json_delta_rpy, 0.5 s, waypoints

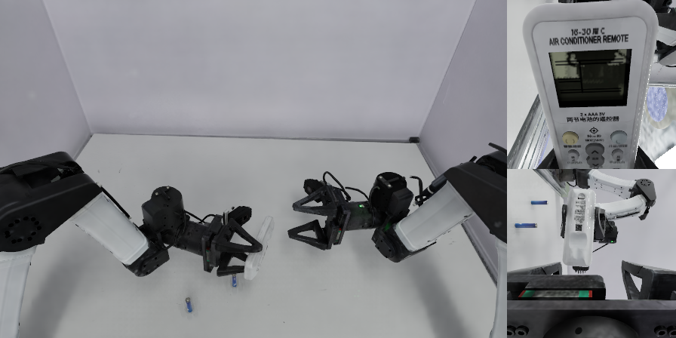R 273 -89 158, -15 99 2, 1 -2 100, 80. L 198 -2 141, -32 -95 -2, 4 -3 100, 50. Camera -165 1 671, 76 0 -66, 1 -100 2

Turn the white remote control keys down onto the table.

{"right": {"position": {"x": -2.1, "y": 39.9, "z": -5.3}, "rotation": {"roll": 0.0, "pitch": -0.1, "yaw": -0.4}}, "left": {"position": {"x": -0.8, "y": 0.1, "z": 6.1}, "rotation": {"roll": -1.0, "pitch": -1.0, "yaw": 0.0}, "grip": 0.41}}
